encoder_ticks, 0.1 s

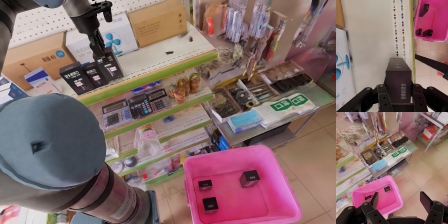R joints -71 -53 -112 -77 81 16, 375 -359 135, 50 0 -87, 1 -100 0, 88. L joints -60 -95 -74 -101 90 87, 521 444 108, 0 0 -100, -84 -54 0, 43. Camera 79 -16 463, 52 30 -80, 30 -94 -16
1238,1450,772,1177,2968,2227,88,1365,963,1207,901,3073,3037,43

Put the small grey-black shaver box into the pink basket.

1238,1450,772,1177,2968,2227,88,1366,953,1266,853,3073,3038,3
